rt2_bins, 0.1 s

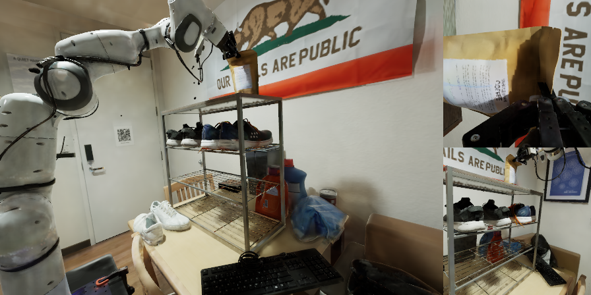R 740 -88 840, 95 12 -30, 30 2 95, 3. Camera 86 -651 527, 67 73 -12, 73 -68 -7

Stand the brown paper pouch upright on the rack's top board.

0 128 128 126 128 128 128 255
